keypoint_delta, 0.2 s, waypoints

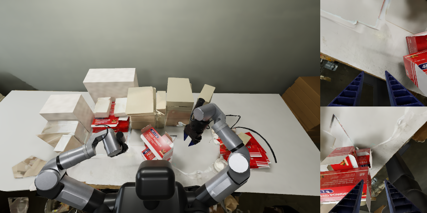R 169 835 387, -17 98 -10, 53 0 -85, 43. L -265 904 343, -9 97 21, 91 0 40, 43. Camera 1184, 0 77 63, 100 0 0

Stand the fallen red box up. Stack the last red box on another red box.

done
